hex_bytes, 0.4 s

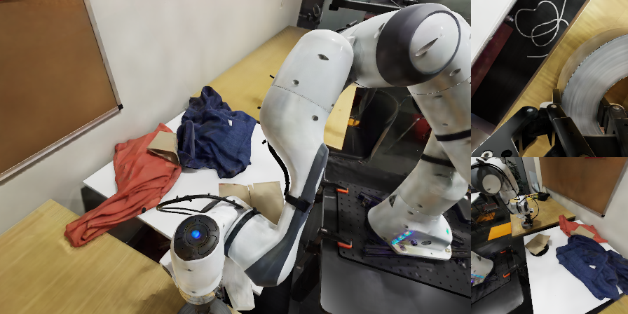R -26 666 157, 2 100 -2, 13 -2 -99, 38. Camera 719, 6 69 73, 100 -8 0

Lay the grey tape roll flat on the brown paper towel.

93A5FB5CF7FB7E5856FFE
